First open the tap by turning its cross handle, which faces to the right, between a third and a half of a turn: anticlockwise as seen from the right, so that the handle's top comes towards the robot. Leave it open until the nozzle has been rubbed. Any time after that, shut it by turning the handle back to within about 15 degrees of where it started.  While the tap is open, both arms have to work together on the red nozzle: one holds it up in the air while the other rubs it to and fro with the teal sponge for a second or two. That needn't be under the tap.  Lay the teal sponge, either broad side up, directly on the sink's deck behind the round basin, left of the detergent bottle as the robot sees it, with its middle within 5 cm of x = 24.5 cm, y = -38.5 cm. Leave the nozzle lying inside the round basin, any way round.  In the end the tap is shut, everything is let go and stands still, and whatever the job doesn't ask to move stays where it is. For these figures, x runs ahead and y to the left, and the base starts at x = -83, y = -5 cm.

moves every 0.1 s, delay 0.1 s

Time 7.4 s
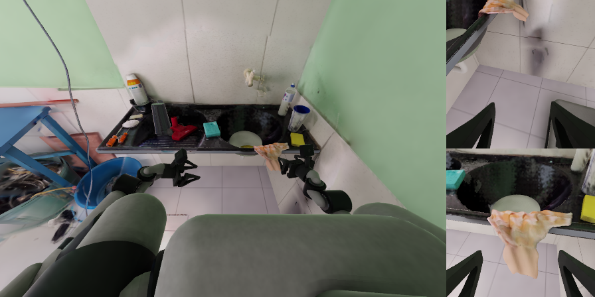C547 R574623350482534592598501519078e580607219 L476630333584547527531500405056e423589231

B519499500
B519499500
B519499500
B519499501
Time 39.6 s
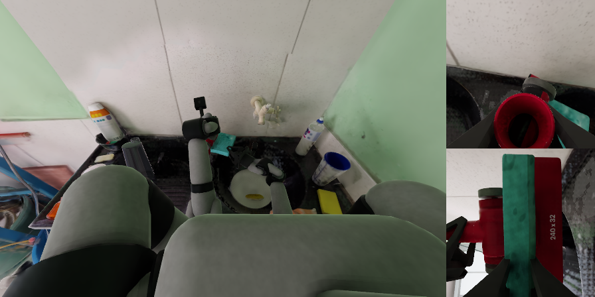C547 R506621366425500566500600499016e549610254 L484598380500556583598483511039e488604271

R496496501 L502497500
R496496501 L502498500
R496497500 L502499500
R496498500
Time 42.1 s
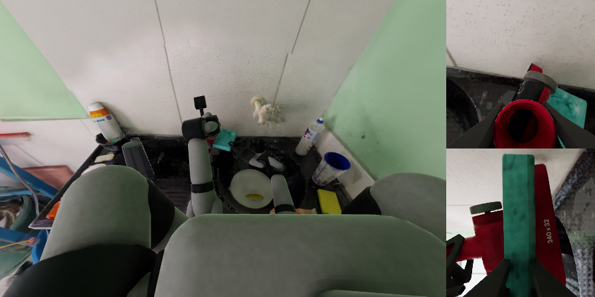C547 R508620373425501566501600500016e551609260 L485597380501556583598482510039e488604271

R486502465
R487505466
R490505474
R494503486e503501487 Le500500499
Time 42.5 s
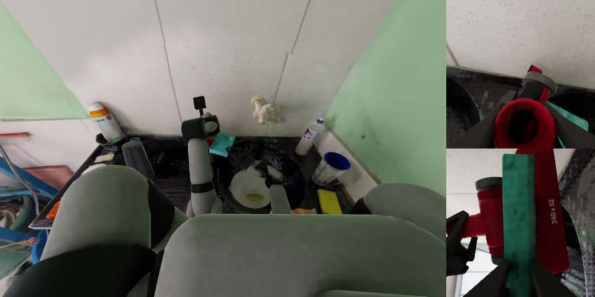C547 R504620363425499566499600501016e549611251 L484597380501556583598482511039e488604271

R496502489 L502499500
R503500506
R508498523
R507497522
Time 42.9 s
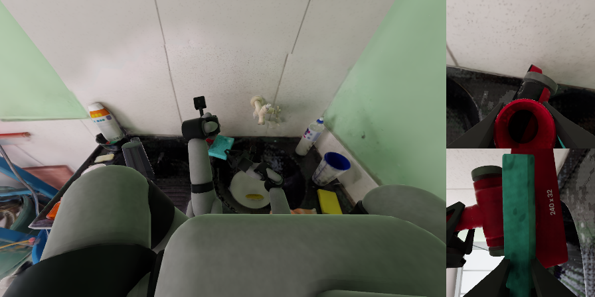C547 R504621362424500565500600500016e550611250 L484597380501556583598482511039e488604271

R508491525
R509493529
R509492524
R500489505
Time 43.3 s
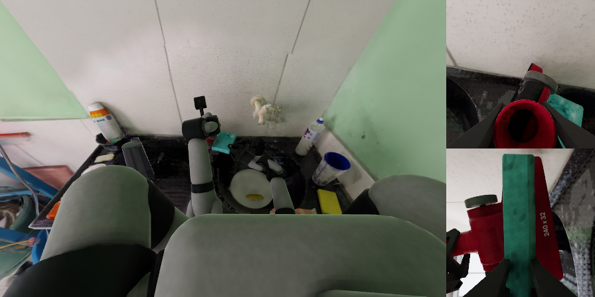C547 R508622372424502566501600499016e552609259 L485597380501556583598482511039e488604271

R495495489
R490498476
R487502467
R486504466
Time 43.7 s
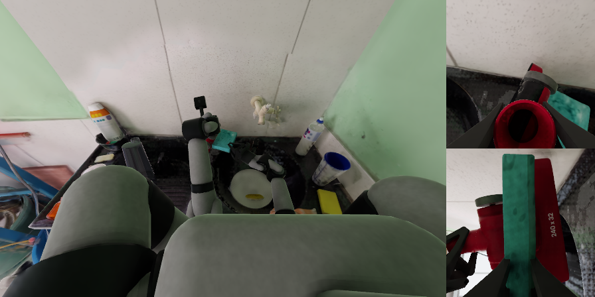C547 R507619369425499566500600501016e552610257 L485597380501556583598482511039e488604271

R490505474
R492504480
R498502494
R501500505
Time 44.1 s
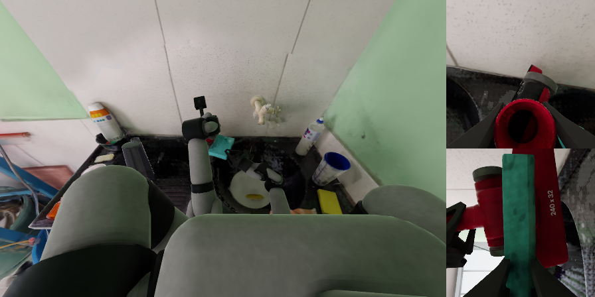C547 R503620361425499566499600501016e550611249 L485597380501556583598482511039e488604271

R503500509
R504498509
R504497508
R503496508
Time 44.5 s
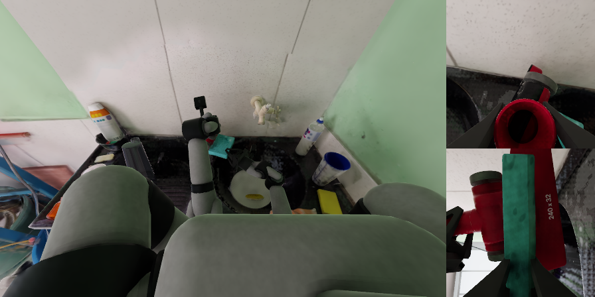C547 R504621363424500565500600500016e551611251 L485597380501556583598482511039e488604271

R502496508
R503496509
R503496506
R501495503
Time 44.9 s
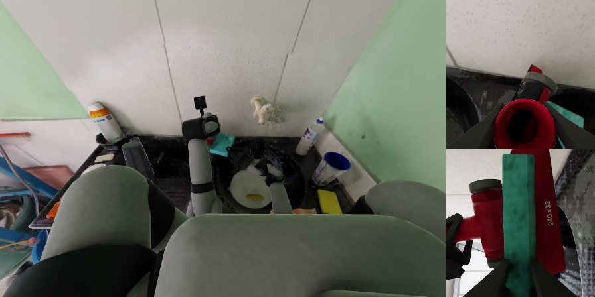C547 R505621366424500565501600500016e551610253 L485597380501556583598482511039e488604271

R500496501
R501497501
R501497501
R500500500
R500500500
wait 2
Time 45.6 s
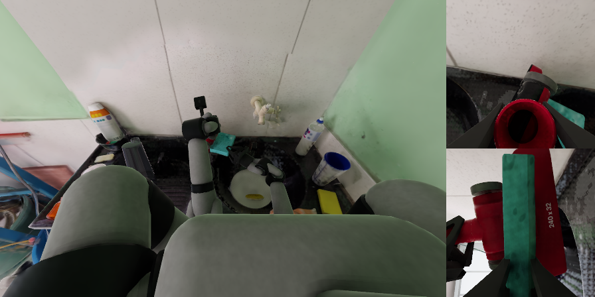C547 R505621366424500565500600500016e551610254 L485597380501556583598482511039e488604271

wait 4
R522496504499500497490
R544493508497501496490
R552496514496507495490
R542500513496510495490
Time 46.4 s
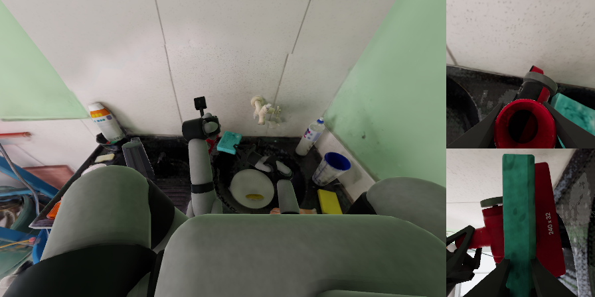C547 R516619369426503567502600498016e553610256 L485598380501556583598482511039e488604271

R532505512496514496490
R533506515496519497490
R532510513495520497490
R520510506496512498490e495501493 Le500500500
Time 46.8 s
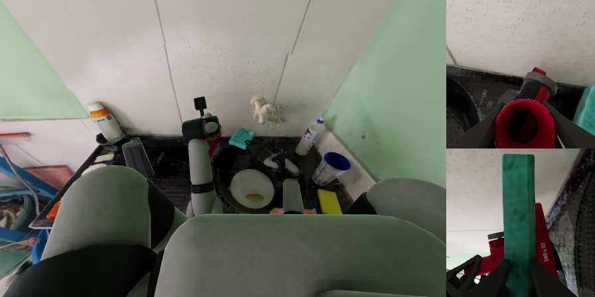C547 R530619375441508580505600494016e552610256 L485598380501556583598482511039e488604271

R520509506496512498490
R515508504497509498490e501500495 L499498501e500500500
R519508506497512498490
R513507504497508498490e502500496 Le500500500
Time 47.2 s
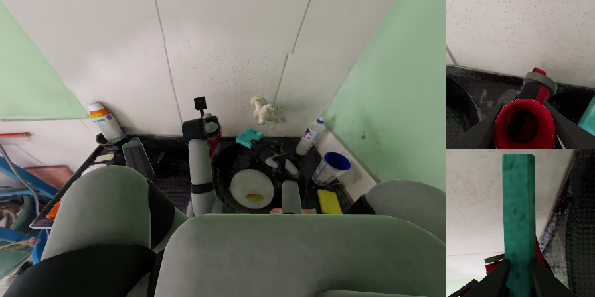C547 R537621379455511588505599490016e550610254 L485598380502556583598482511039e488604271

R507505500498504499490e509500496 Le500500499
R514507504497508498490
R515507504497508498490e503500498 Le500500499
R519507507496512498490
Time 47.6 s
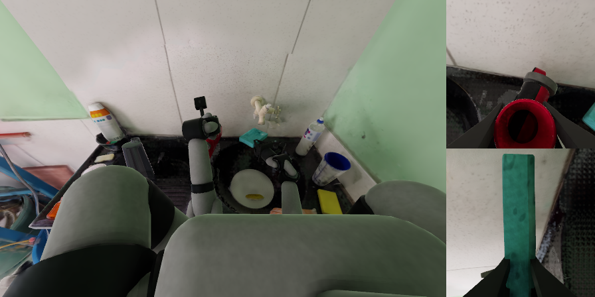C547 R542622381464513592505599488016e551610253 L485598380502556583598482510039e488604271

R513507504497508499490e501499499 Le500500499
R518507507496511498490
R513506504497508498490e502499500 Le500500499
R518507507497512498490
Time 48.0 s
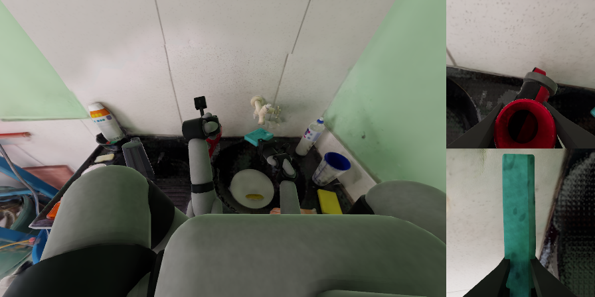C547 R549623384477516596505599485016e550610254 L485598380502556583598482510039e488604271

R512506504497508499490e501499501 Le500500499
R518509506496512499490
R512506504497508499490e501499503 Le500500499
R517509504497511498490
